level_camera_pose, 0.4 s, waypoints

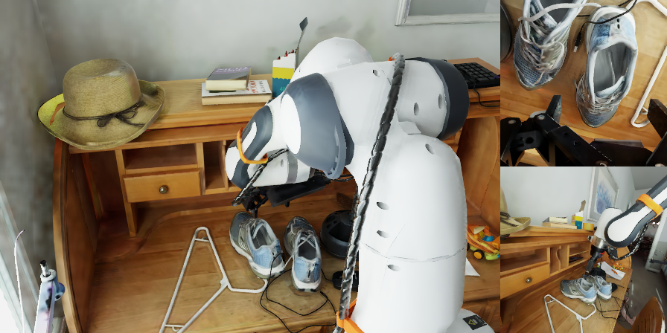R 51 721 919, -5 97 22, -90 5 -44, 89. Camera 908, 0 54 84, 100 0 0
R513680480495597522410505456089

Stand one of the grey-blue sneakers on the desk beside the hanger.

R507686483492598515411500454089
